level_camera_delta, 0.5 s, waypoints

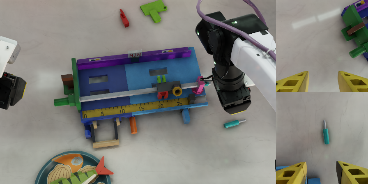R 251 739 315, 31 95 -8, 18 -14 -97, 35. L -252 679 317, 16 86 48, 95 0 -32, 35. Camera 859, 4 91 41, 100 -4 0

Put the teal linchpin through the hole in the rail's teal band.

R508555473521490474499 L500500500500500500501
